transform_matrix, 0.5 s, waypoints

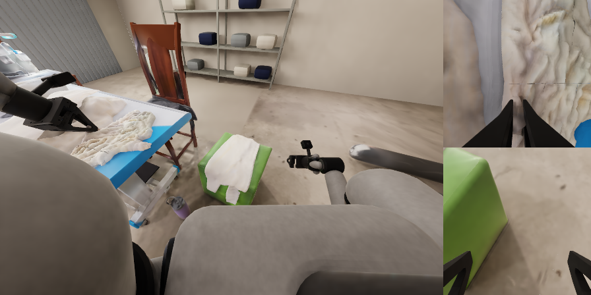R 498 -371 -291, 67 1 -74, 0 -100 -1, 89. L 356 440 54, 42 -24 -87, -16 -97 18, 9. Base. Camera 62 61 277, 69 -1 -72, -1 -100 0
right matrix: 0.741 0.002 0.672 0.498 -0.003 -1.000 0.006 -0.371 0.672 -0.006 -0.741 -0.291; gripper: 0.089
left matrix: 0.892 -0.160 0.424 0.356 -0.062 -0.970 -0.236 0.440 0.449 0.184 -0.875 0.054; gripper: 0.009
base: 0.000 0.000 0.000

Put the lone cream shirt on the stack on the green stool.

left matrix: 0.845 -0.299 0.444 0.370 -0.196 -0.945 -0.264 0.393 0.498 0.136 -0.857 0.104; gripper: 0.000
